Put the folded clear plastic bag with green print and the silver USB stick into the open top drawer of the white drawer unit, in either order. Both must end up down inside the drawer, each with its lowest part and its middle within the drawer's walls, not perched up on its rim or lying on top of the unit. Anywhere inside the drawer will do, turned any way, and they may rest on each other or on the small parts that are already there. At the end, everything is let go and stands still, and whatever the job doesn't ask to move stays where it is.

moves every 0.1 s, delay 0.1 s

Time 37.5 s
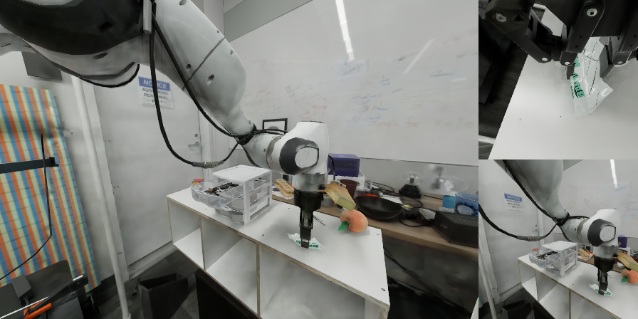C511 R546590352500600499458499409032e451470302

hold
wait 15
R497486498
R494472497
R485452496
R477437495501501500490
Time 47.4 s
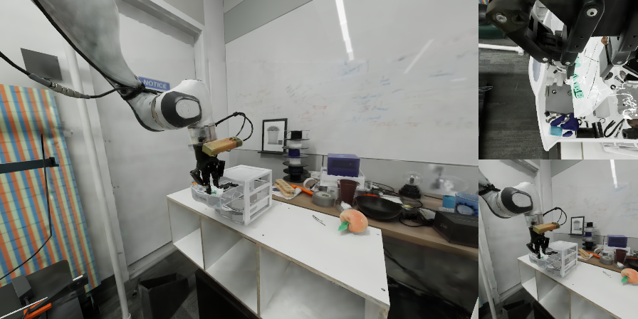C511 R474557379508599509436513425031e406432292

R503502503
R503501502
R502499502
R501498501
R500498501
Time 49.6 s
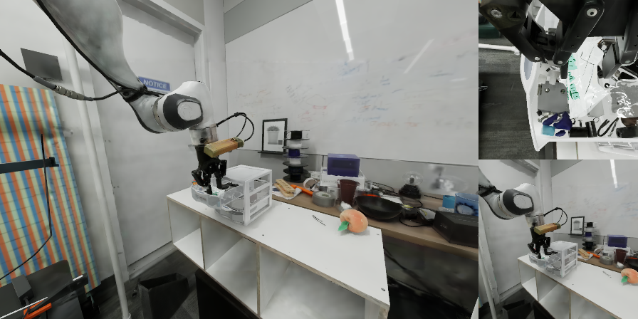C511 R475556380510599510435514425044e405432291

R491442491
R489439491
R487446491500500502540
R487454492500500503540
R489471493500499503540
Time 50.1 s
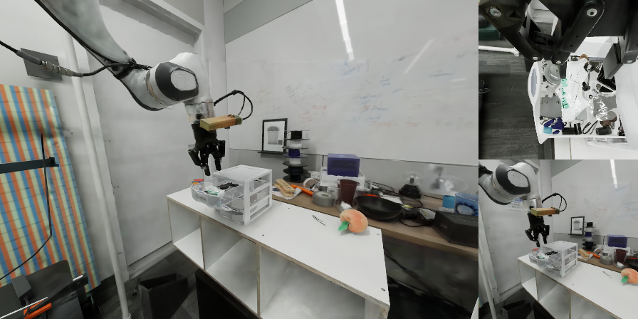C511 R474536378512599510434515426056e399429285

R491485495500499503532
R492494497500498503523
R493499498500498503513
R493499498500498503500
R493499498500498503500
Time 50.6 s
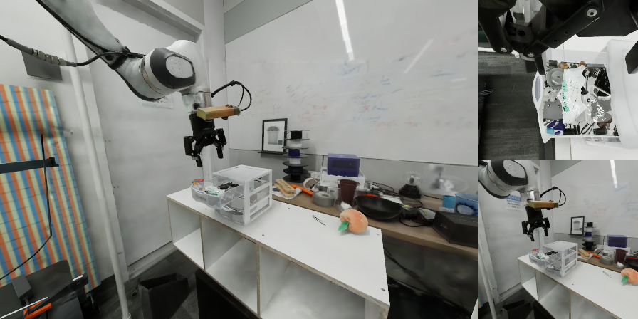C511 R474533377511599510434515426088e396428282

R494498498
R496498499
R498497499
R499497499
hold
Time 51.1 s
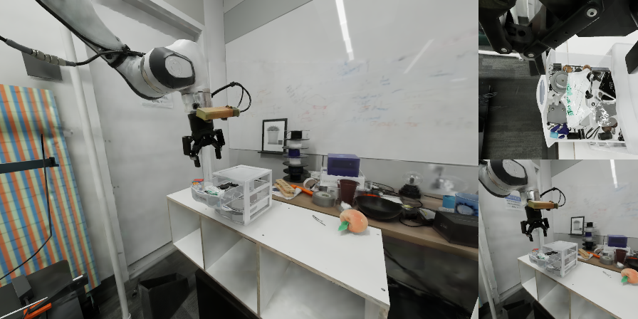C511 R472533377509599510435513425088e396428282

hold
hold
hold
hold
hold
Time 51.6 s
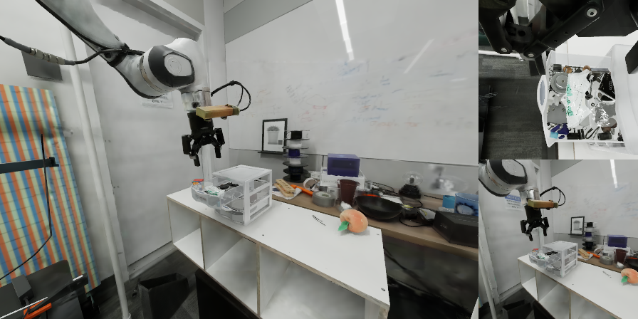C511 R472532377509599510435513425088e395428282

hold
hold
hold
hold
hold
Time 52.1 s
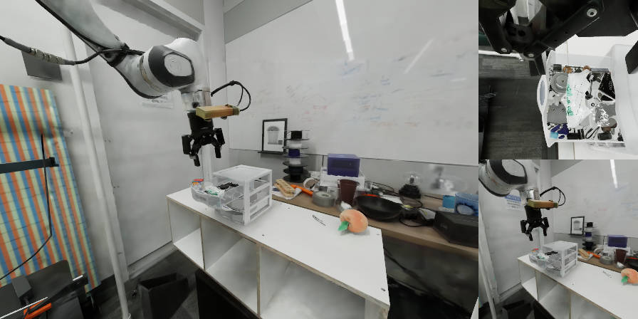C511 R472532377509599510435513425088e395428282

hold
hold
hold
hold
hold
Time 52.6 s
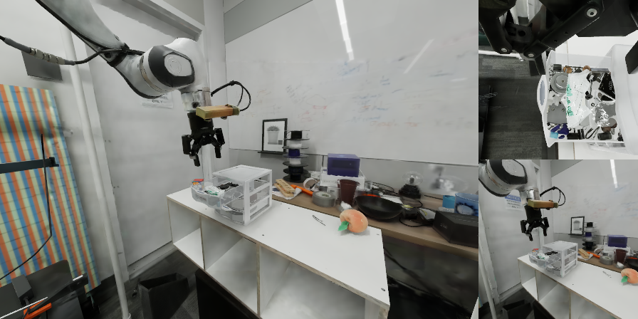C511 R472532377509599510435513425088e395428282

done
